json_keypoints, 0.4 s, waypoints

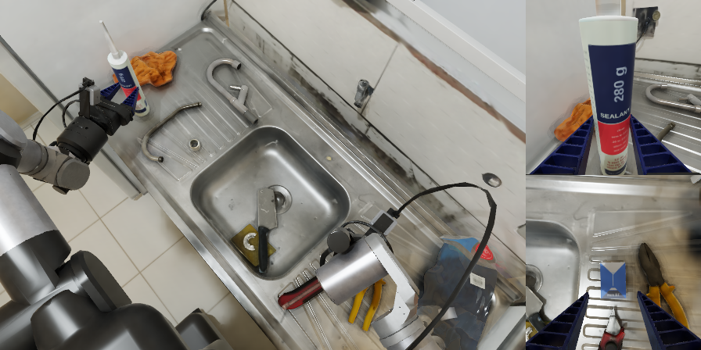R 457 -15 77, 42 5 -91, 9 -100 -1, 62. L 301 680 138, 89 44 -14, 44 -90 -4, 45. Camera 197 30 925, 24 27 -93, 75 -67 0
{"right": {"points": [406.5, -20.6, 185.2, 453.4, 25.9, 76.9, 461.1, -56.1, 76.4]}, "left": {"points": [194.2, 627.0, 155.2, 314.9, 650.4, 136.9, 286.4, 708.9, 139.3]}}

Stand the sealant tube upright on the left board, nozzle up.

{"right": {"points": [406.2, -20.2, 185.1, 453.4, 26.7, 76.9, 461.1, -56.4, 76.4]}, "left": {"points": [195.0, 627.7, 140.9, 305.7, 673.5, 128.9, 296.5, 691.3, 129.0]}}
